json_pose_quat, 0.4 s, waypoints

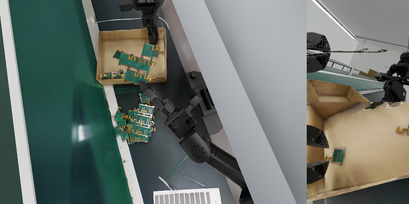R 210 -313 71, -5 40 -91, -52 -79 -32, 27. L 347 -72 228, 45 -87 21, -24 -34 -91, 3. Camera 356 117 766, -6 -19 -98, -95 30 0
{"right": {"position": [0.210, -0.313, 0.071], "rotation": [0.192, -0.944, 0.257, 0.078], "gripper": 0.027}, "left": {"position": [0.347, -0.072, 0.228], "rotation": [0.037, -0.263, 0.572, -0.776], "gripper": 0.003}}

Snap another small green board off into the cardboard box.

{"right": {"position": [0.262, -0.268, 0.187], "rotation": [0.296, -0.927, 0.229, 0.023], "gripper": 0.028}, "left": {"gripper": 0.000}}
